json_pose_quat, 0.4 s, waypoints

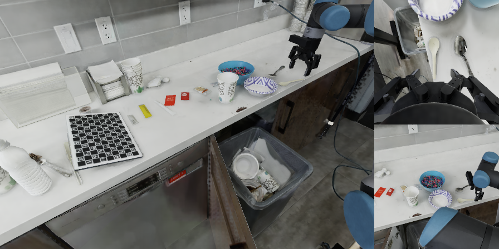R 639 -385 55, 2 9 -100, 98 -18 0, 85. Camera 158 505 507, 66 -37 -65, -53 -85 -6
{"arm": {"position": [0.639, -0.385, 0.055], "rotation": [0.029, -0.766, -0.641, -0.035], "gripper": 0.085}}

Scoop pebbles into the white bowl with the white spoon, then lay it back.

{"arm": {"position": [0.638, -0.387, 0.052], "rotation": [0.031, -0.766, -0.641, -0.035]}}
